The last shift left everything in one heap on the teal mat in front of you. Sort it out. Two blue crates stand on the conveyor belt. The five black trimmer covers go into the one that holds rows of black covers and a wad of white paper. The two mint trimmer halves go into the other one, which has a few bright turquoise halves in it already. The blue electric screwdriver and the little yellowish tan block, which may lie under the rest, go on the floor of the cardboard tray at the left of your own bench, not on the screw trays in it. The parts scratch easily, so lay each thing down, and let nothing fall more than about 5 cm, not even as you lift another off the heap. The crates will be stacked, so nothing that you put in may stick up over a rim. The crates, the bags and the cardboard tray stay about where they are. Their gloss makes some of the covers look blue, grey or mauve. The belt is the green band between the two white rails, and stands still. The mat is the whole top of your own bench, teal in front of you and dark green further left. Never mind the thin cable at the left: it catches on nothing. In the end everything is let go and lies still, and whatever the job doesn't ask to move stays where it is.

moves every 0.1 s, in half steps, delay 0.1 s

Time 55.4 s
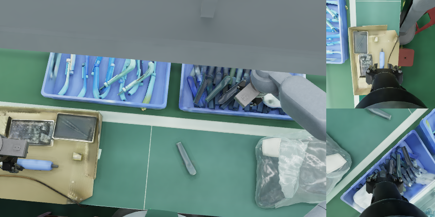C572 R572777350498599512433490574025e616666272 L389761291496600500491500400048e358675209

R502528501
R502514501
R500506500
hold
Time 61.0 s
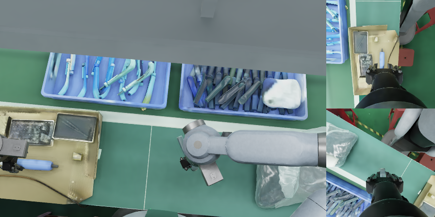C572 R524766292499600499409499460025e606657281 L389761291496600500491500400048e358675209

hold
hold
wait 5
R506500526500512500490
R515500554500526500490
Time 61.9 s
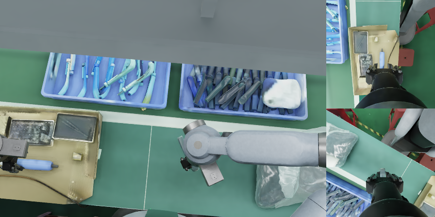C572 R524766292499600498408499460025e606656280 L389761291496600500491500400048e358675209

R530498595503542499490
R539498616503550497490
R542496630503556497490
R542498630503556499490
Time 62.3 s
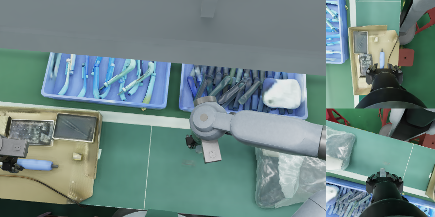C572 R529766309500600498401499489025e606656280 L389761291496600500491500400048e358675209

R543498631503556499490
R545500627503556499490
R543500626503556497490
R543500626503556497490
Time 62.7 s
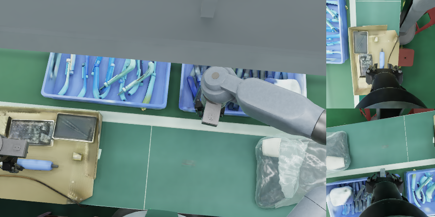C572 R537765334500600500404500528025e603657283 L389761291496600500491500400048e358675209

R542500628503556499490
R544500629503558499490
R545498627503558499490e445512540
R545498627503556499490e435516542
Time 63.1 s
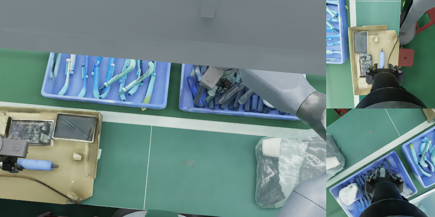C572 R545765358501600500422500563025e594660290 L389761291496600500491500400048e358675209

R551506627503556497490
R550518620503558497490
R535548582503538499490
R523572544503518499490
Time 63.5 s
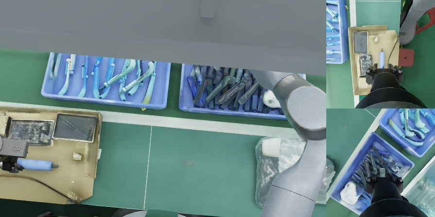C572 R552767381502600502450499586025e581667299 L389761291496600500491500400048e358675209

R514572514500508500490
R507556503
R506536500
R505530498
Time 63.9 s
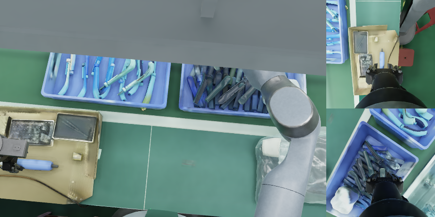C572 R554779385502600502455499589025e575675302 L389761291496600500491500400048e358675209

R504518500
R504508500
R504502500
R504502500
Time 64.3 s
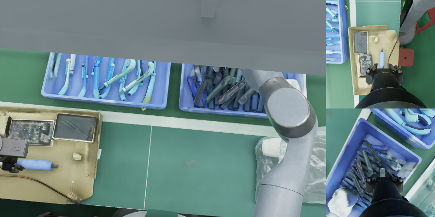C572 R554782384502600502455499589025e575677302 L389761291496600500491500400048e358675209

R504502500
R504502500
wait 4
R500500500500500500515
R500500500500500500515
R500498500500500500513
hold
R500472500
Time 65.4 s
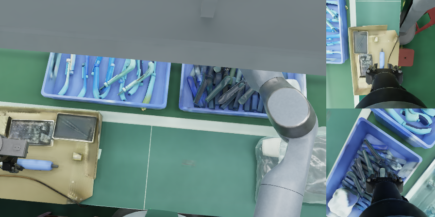C572 R554782384502600502455499589038e575677302 L389761291496600500491500400048e358675209

R499444502
R496414505
R494404504
R495418502
